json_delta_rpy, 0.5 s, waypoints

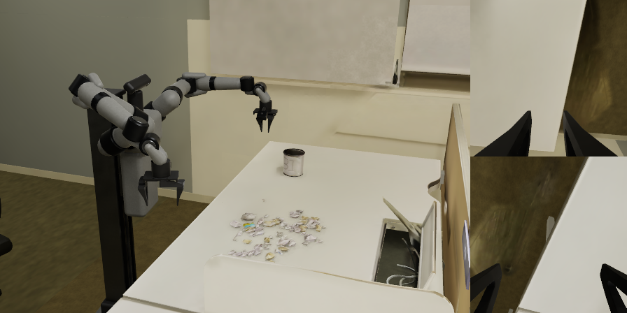R 305 -461 150, -1 0 -100, 97 26 -1, 89. L 470 419 130, 0 -1 -100, -100 0 0, 28. Base. Camera 849 -1812 823, -21 91 -34, 97 23 0

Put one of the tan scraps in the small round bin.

{"right": {"position": {"x": -0.2, "y": -0.1, "z": 0.2}, "rotation": {"roll": -0.1, "pitch": 0.1, "yaw": 0.0}}, "left": {"position": {"x": -0.2, "y": 0.0, "z": 0.0}, "rotation": {"roll": 0.0, "pitch": 0.1, "yaw": 0.0}, "grip": 0.32}, "base": {"forward": 25.4, "left": 0.0, "turn_left": 0.6}}
